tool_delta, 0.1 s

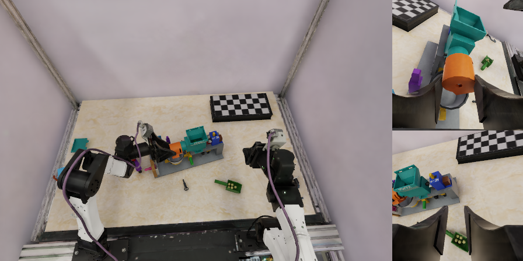R 201 757 427, -26 30 92, 94 31 16, 30. L -108 852 486, 95 0 30, 28 -39 -88, 53. Camera 983, 0 83 56, 100 0 0

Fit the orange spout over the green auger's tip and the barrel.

R500500500 L502498502499500500459
